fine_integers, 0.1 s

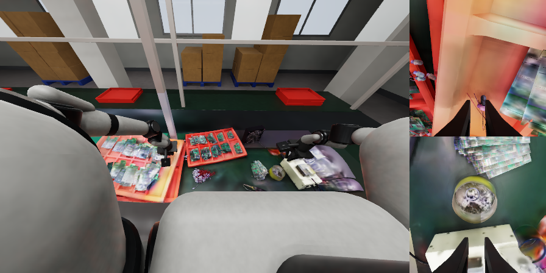R 389 -373 173, 0 10 -100, 100 2 0, 14. L 466 254 105, 19 0 -98, -10 99 -2, 13. Base. Camera 63 61 669, 70 -1 -72, 0 -100 1
38869,-37254,17299,-21478,-21961,-1111,1354,46617,25422,10481,-1542,29515,-190,1270,0,0,0

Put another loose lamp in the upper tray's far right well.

38885,-37276,17312,-21502,-21956,-1098,1438,46229,24000,12728,-4884,28909,-109,2120,-4,0,-4
